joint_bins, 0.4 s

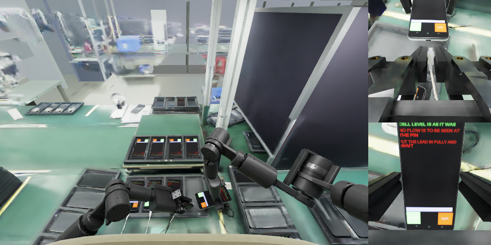R joints -37 95 33 -70 33 110 130, 450 -137 58, 6 -16 -99, -97 -26 -1, 73. L joints -93 -96 144 -111 -14 75 19, 415 -22 75, 19 -68 -71, -96 -27 0, 9. Torso joints 93. Base. Camera 113 0 753, 80 0 -61, 0 -100 0

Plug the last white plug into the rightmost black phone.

128 128 128 128 128 128 128 206 123 130 132 132 125 123 125 8 128 128 128 128
